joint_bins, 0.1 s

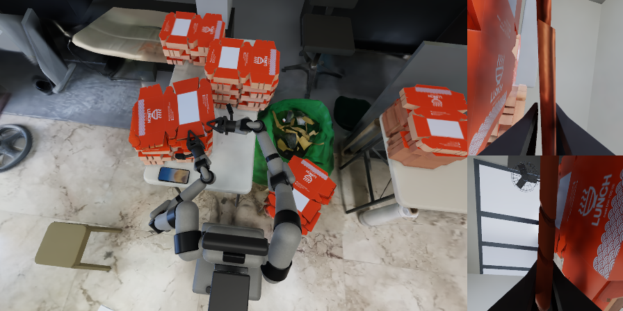R joints -50 -3 -28 -54 101 60 -10, 548 176 288, 8 99 -13, 22 -15 -97, 10. L joints 0 40 -28 -138 114 -72 2, 501 262 265, 87 49 11, -20 14 97, 15. Camera -35 14 1244, 41 2 -91, 10 -99 2

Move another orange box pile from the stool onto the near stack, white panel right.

128 128 128 128 128 128 128 0 130 127 123 127 120 123 123 113
